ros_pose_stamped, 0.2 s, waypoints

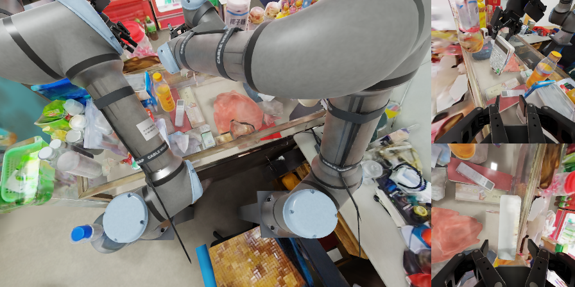R 674 71 168, 37 4 -93, 82 46 35, 80. L 689 359 190, -20 -71 -67, -98 13 15, 42. Camera 8 11 737, 37 -1 -93, -2 -100 1
right_pose: {position: {x: 0.6741, y: 0.0711, z: 0.1681}, orientation: {x: 0.507, y: 0.841, z: 0.115, w: 0.153}}
right_gripper: {position: 0.0804}
left_pose: {position: {x: 0.6894, y: 0.3591, z: 0.1898}, orientation: {x: 0.623, y: -0.669, z: 0.210, w: 0.346}}
left_gripper: {position: 0.0421}

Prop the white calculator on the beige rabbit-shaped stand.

right_pose: {position: {x: 0.6568, y: 0.0661, z: 0.2208}, orientation: {x: 0.507, y: 0.841, z: 0.115, w: 0.153}}
right_gripper: {position: 0.0801}
left_gripper: {position: 0.0416}
